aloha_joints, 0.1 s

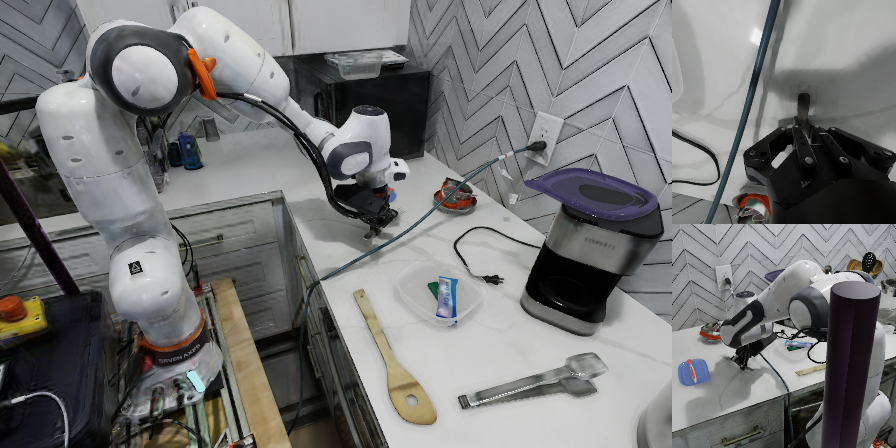R joints 1 0 5 -134 4 143 -21, 536 63 21, 12 5 -99, -40 91 -1, 14. Camera 116 -563 578, 35 73 -58, 89 -45 -3
[0.021, -0.002, 0.085, -2.344, 0.062, 2.497, -0.365, 0.16]

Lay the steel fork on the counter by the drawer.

[0.023, -0.018, 0.087, -2.367, 0.071, 2.509, -0.341, 0.36]
